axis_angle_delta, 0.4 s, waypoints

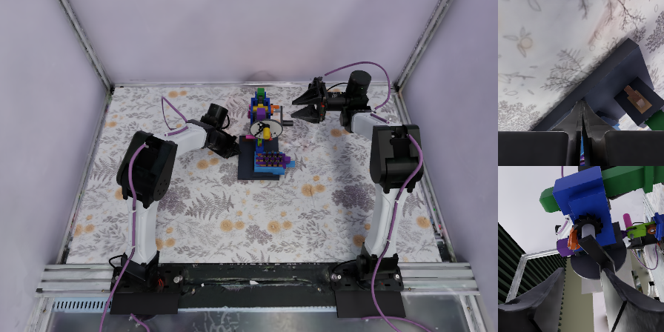R 433 -118 239, 2 100 0, -27 0 -96, 39. L 423 61 28, 39 -30 -87, 70 -52 49, 0. Camera -192 20 958, 51 0 -86, -1 -100 0

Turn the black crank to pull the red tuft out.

right position: -0.4 -0.8 0.4; rotation: -0.13 -0.98 -0.16 1.5; gripper: 4.0
left position: -1.4 0.6 -2.7; rotation: 0.72 0.68 -0.18 4.5
